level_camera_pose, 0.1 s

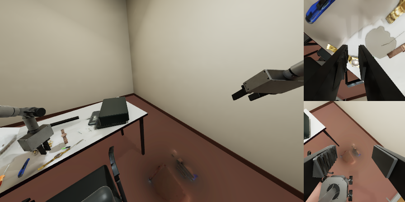R 441 187 426, -3 76 65, 100 4 1, 72. L -706 584 433, -5 100 -6, -5 6 100, 19. Base. Camera 648, 0 44 90, 100 0 0
R610547356497576565600504501072 L324646358495600494495506600019 B500500500

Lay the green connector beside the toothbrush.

R610547356497576565600504501071 L329645365493600494481504598019
